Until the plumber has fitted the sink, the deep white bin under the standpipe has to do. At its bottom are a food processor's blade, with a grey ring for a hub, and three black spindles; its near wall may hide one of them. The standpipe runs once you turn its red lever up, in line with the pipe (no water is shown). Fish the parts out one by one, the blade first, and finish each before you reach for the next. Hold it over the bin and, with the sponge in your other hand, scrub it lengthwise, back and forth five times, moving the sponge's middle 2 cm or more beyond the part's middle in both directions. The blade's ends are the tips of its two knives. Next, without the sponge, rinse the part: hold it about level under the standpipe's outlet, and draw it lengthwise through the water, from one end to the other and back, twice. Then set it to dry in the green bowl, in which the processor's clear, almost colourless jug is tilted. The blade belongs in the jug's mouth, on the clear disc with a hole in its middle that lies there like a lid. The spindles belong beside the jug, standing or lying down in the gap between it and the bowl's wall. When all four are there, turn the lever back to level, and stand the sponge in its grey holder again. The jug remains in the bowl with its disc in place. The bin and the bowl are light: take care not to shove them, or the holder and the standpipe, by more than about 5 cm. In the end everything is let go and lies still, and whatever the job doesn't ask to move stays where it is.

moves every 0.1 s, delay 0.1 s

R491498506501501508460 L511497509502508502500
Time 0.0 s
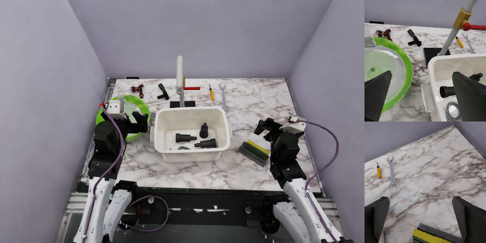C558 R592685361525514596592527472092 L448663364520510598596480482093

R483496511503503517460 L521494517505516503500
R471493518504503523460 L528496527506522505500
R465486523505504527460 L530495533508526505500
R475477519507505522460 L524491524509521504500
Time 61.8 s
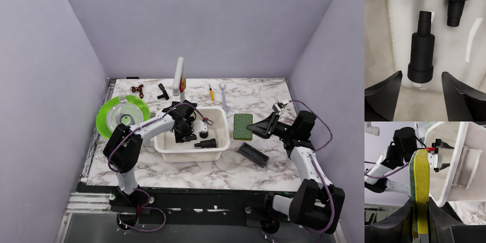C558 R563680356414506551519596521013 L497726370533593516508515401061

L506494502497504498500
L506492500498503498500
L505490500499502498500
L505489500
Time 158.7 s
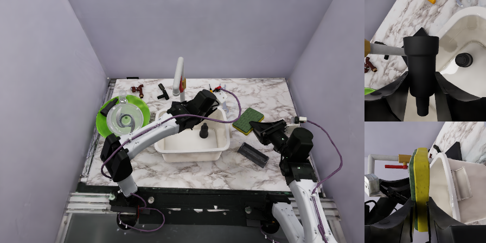C558 R567677356466523591528595487013 L513682383528556578562552441037

R499510495495499499490 L480490523520491521490
R499504497 L480488523520491521490
R500501498 L479488521520490521490
R500498499 L480490520518490520490
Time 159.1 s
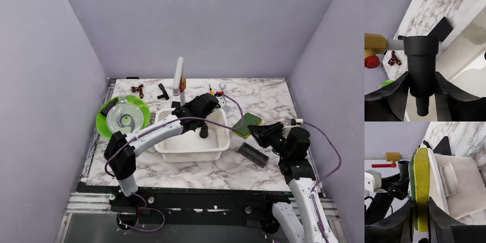C558 R567680355465527590530594483013 L509684388514551585552569450037

R500497500 L481492518517490519490
R500497500 L479493504513492512490
R500497501 L476492491510493505490
R500498501 L471489478508494501490
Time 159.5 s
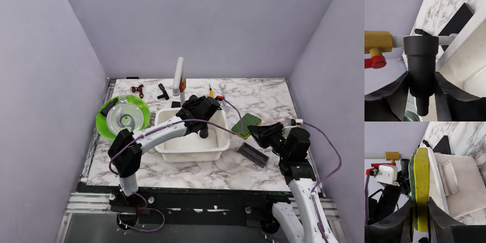C558 R567680354465528590530594483013 L503690390499546589537582457037

R500498501 L468478469509495497490
R500498501 L465478462507496496490
R500498501 L472479472507496496490
R500498501 L471481474507495496490
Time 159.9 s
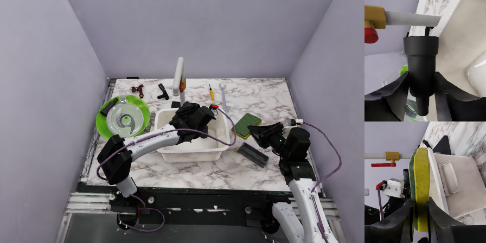C558 R567680354465528590530594483013 L497689382500545589535584458037

R500498501 L469484472506494496490
R500498501 L464488465505495497490
R500498501 L471485473506495496490
R501498501 L475483477507495495490
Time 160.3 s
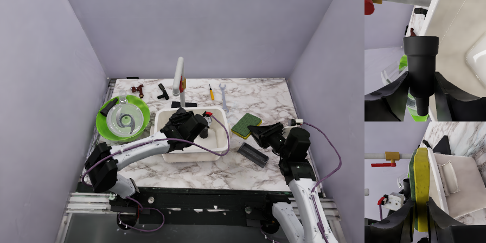C558 R567680354465528590530594483013 L489689373500545589535584458037

R501498501 L478484481507495495490
R501498501 L491487494506497496490
R500498501 L504485509507497496490
L516484525507497495490
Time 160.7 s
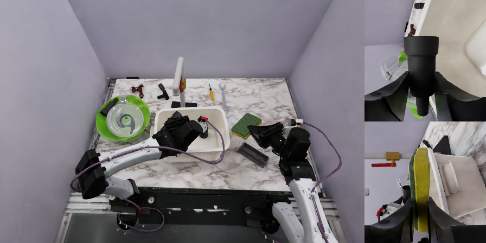C558 R567680354465527590530594483013 L486688368501544590536584458037

L526483536507497495490
L530479543508497494490
L531475545508497493490
L532474544508498493490
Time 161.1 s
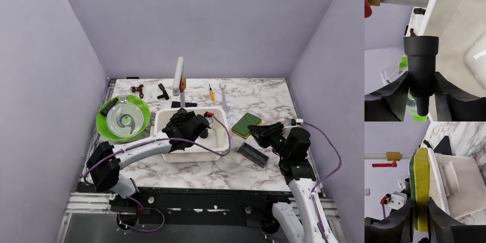C558 R567679355465527590530594483013 L493690376499545589534584458037

L530475542508498493490
L526476539508497493490
L523477535507497493490
L507477517507496493490
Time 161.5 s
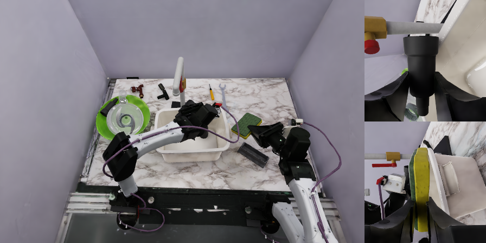C558 R567679355465527590530594483013 L502689387499545589535584458037

L492477499507496494490
L476479482507496495490
L467480471507496495490
L462478466507495494490
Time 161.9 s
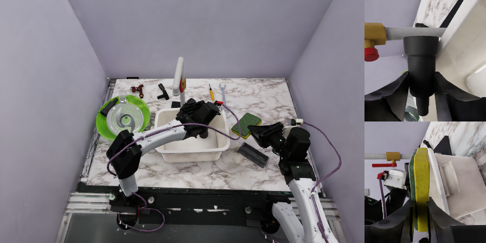C558 R567679355465527590530594483013 L501690387498545589535584458037

L473479473507495495490
L473482473506495495490
L471486471506495496490
L463489465505495497490
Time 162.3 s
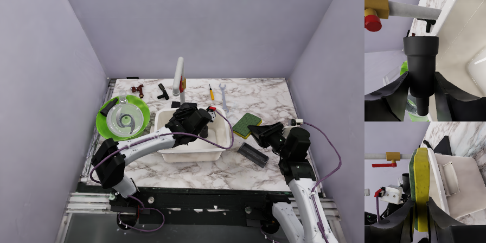C558 R567679355465527590530594483013 L494688378500544590536584459037

L470485473506495497490
L475481478507495495490
L479484480507496495490
L491487494507497496490
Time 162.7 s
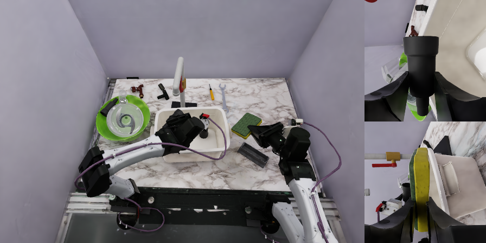C558 R567679355465527590530594483013 L487687369501544590536584458037

L503485509507497495490
L516484526507496495490
L525483536507496495490
L529479542507496494490
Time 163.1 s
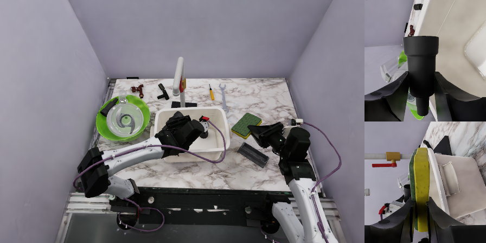C558 R567679355465527590530594483013 L488689370500545589534584458037

L529476542508497493490
L527475538508498493490
L523476533508498493490
L519476529508498494490
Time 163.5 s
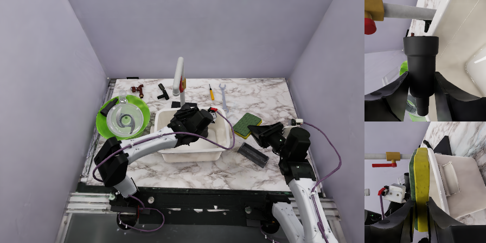C558 R567679355465527590530594483013 L497689381499545589534584458037

L515476525508498494490
L509476519507498494490
L507477517507497493490
L506477516507497493490
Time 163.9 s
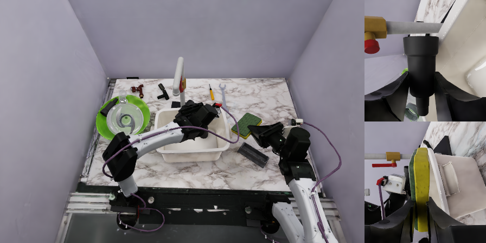C558 R567679355465527590530594483013 L501689386499545589534584458037

L507478516507497494490
L507479516507497494490
L506479516507497494490
L506478516507497494490
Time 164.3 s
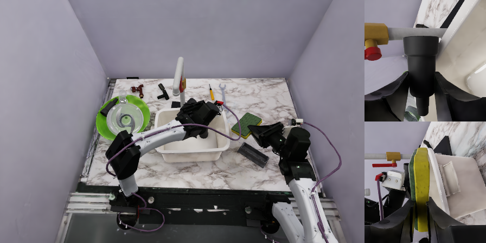C558 R567679355465527590530594483013 L503689388499545589535584458037

L505477515507497494490
L503477513507497494490
L501478510507497495490
L500479509507497495490
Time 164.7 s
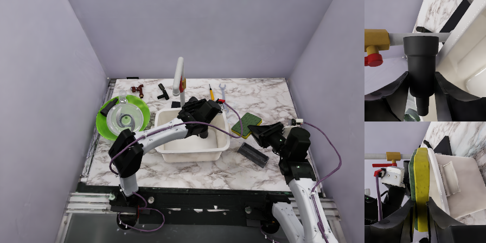C558 R567679355465527590530594483013 L505689390500544590535584459037

L500479509507497495490
L500479509507497495490
L500480508507497495490
L499485506506497496490
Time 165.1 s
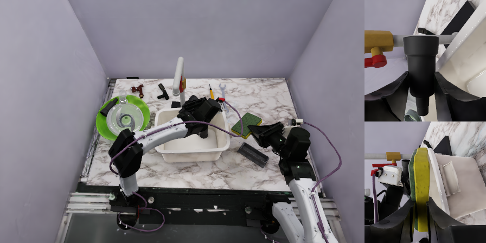C558 R567679355465527590530594483013 L505687391500543590537584460037

L498491503504497498490
L497495501
L498497500
L498499499
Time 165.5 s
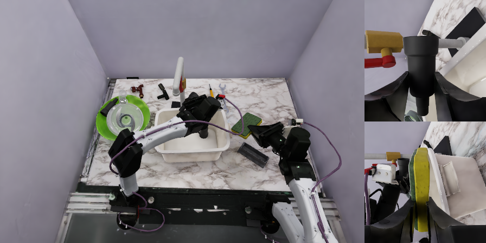C558 R567679355465527590530594483013 L505684392499539592540585465037

hold
hold
hold
L490499488499497502490
L480499476499493504490
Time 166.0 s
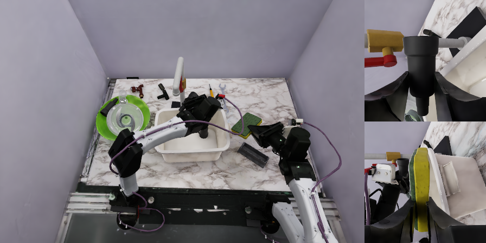C558 R567679355465527590530594483013 L505684392498538592540585465037

L470499465499490505490
L473499468499492504490
L467500466499492505490
L462502468498491506490
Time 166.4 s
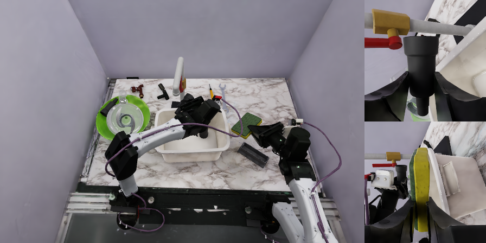C558 R567679355465527590530594483013 L499681387491537592541586470037

L455505466497489508490
L451505468497489508490
L448506471498488508490
L447508474498488508490
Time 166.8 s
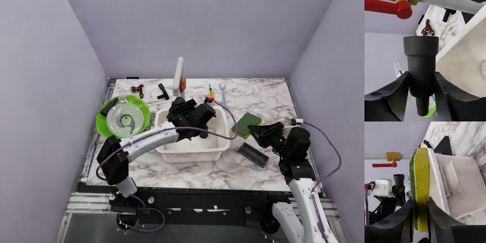C558 R567679355465527590530594483013 L487679380480536591541588474037

L445510478497487508490
L443511481497486507490
L442512483497486507490
L443515484496485505490
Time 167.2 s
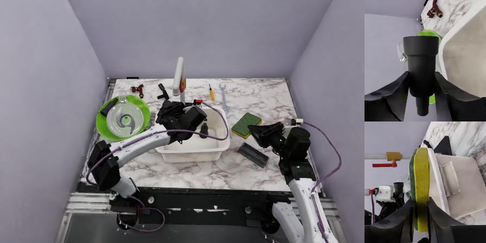C558 R567679355465527590530594483013 L473680376468536588541589479037

L444518485496485502490
L446520487495485501490
L446520489495485496490
L447517491495485491490
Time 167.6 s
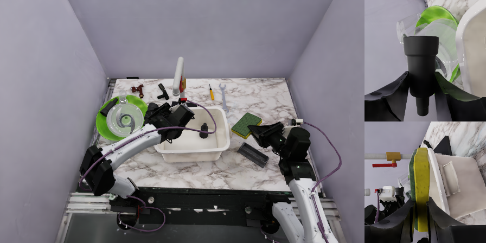C558 R567679355465527590530594483013 L460682375457537582544588484037

L462515492495489492490
L470509495496491488490
L477506499496492485490
L480499506498490481490
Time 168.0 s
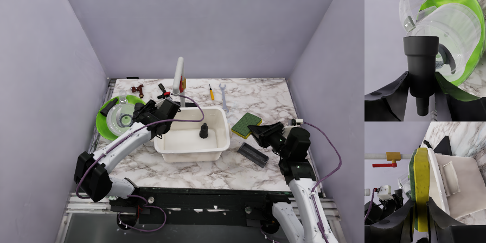C558 R567679355465527590530594483013 L447682376449541576555583492037

L482489511501488478490
L491486518504488477490
L497494523502488478490
L502505529500487479490
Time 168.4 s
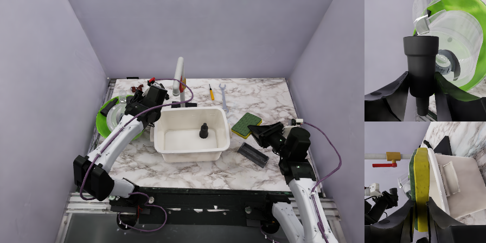C558 R567679355465527590530594483013 L440674382448546572571570507037

L506511532499486480490
L509516534500484481490
L510519535502482481490
L508519521500486486490
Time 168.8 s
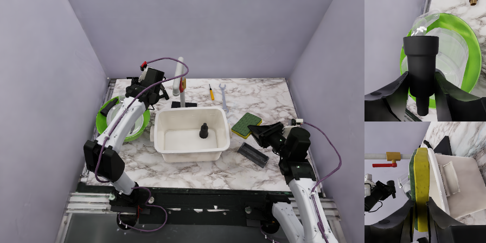C558 R567679355465527590530594483013 L440672395446551567580556522037

L506526519500484489490
L505530519500482490490
L504526517500484492490
L499536515500482496490
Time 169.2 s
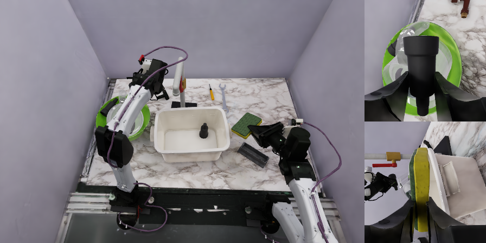C558 R567679355465527590530594483013 L443678406442555560582543539037

L494541509499480499490
L493535507500481501490
L490539507500482503490
L488540502499483505490
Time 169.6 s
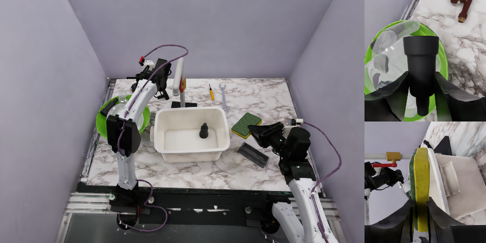C558 R567679355465527590530594483013 L443687411436556553577541550037

L488531499499486505490
L489529496498489505490
L491525494497492505490
L492522493497494505490
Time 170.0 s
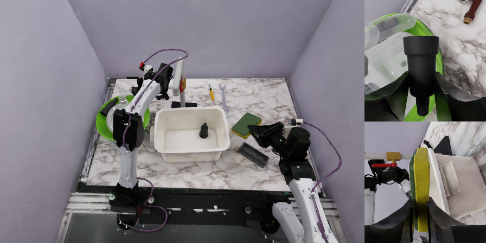C558 R567679355465527590530594483013 L441696413429554546570542558037

L493524493496496505490
L494526493495497504490
L494527492494498504490
L495525493494498503490
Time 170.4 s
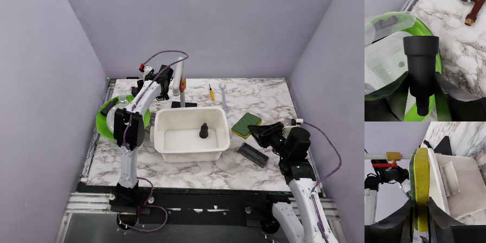C558 R567679355465527590530594483013 L441699414428553545568541561037

L495524492494498503490
L495524490494498504490
L494526488493498504490
L494523488493498504490
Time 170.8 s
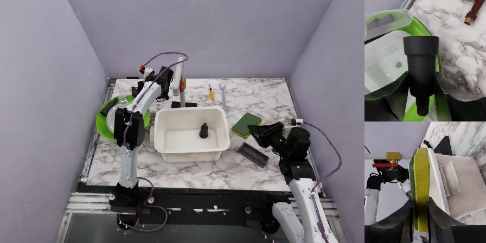C558 R567679355465527590530594483013 L441702413428553544568542560037

L495519490494498504490
L495515491495498503490
L495515491494499503490
L495515490494499504490
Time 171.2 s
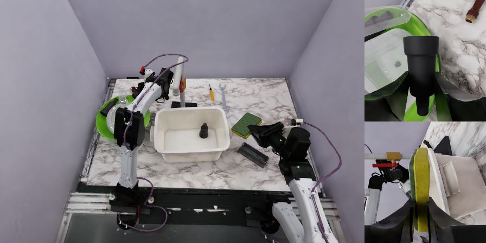C558 R567679355465527590530594483013 L441703413428553544568542560037

L495515490494499504490
L495513491494499503490
L497508494496499502490
L498505495
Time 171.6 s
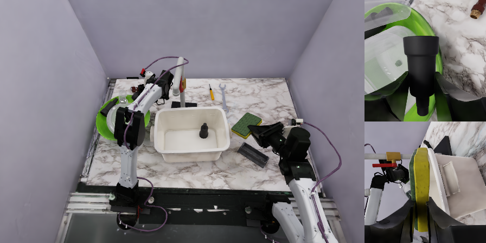C558 R567679355465527590530594483013 L440706412426552542566546560037

L499504495
L499504496
L500504496
L501504498
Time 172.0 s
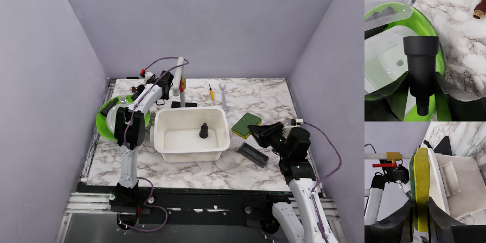C558 R567679355465527590530594483013 L439706411425552541565547560037

L502503499
L502502501
L503501502
L503501502
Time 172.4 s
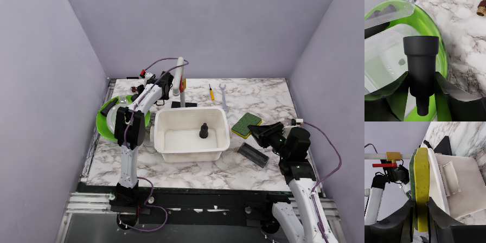C558 R567679355465527590530594483013 L439706411425552540565548559037

L503501502
L503501502
L502501501
L502501501
L502501501
L502501501
L502501501
L502500501
L502500501
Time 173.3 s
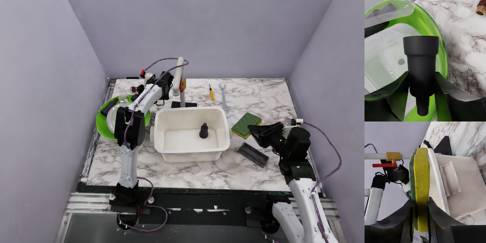C558 R567679355465527590530594483013 L439707411425553540565548559037

hold
hold
L501499501501500500514
L501499501501500500512
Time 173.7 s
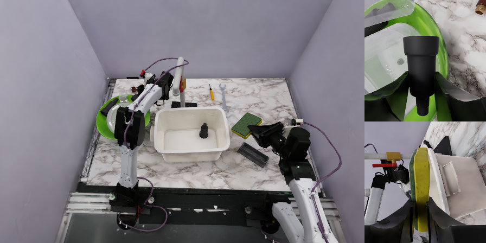C558 R567679355465527590530594483013 L439707411425553540565548559037

L500488499499500501512
L498475496497500502500
L499460492498502499500
L498448488499504497500
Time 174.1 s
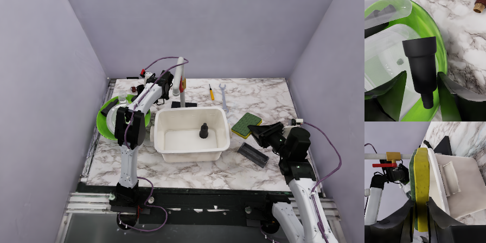C558 R567679355465527590530594483013 L440705411427555540567547558048

L500439475501508494500
L503425466505512490500
L500430470507510492500
L505434460509512492500
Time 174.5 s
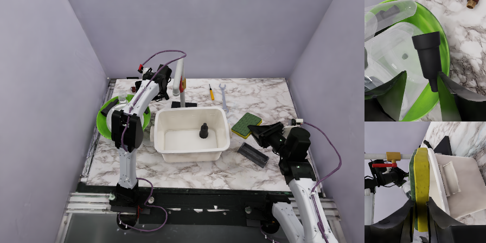C558 R567679355465527590530594483013 L442694407435562544575539554048

L510447453507514493500
L516464449505515495500
L522464453508515495500
L521465457510514495500
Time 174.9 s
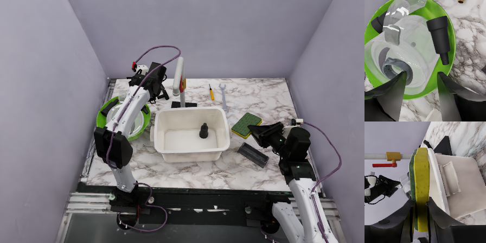C558 R567679355465527590530594483013 L445680394448565555584527547048

L513474471509509498500
L514479473509508498507
L518483472510508499507
L524484466511510498505
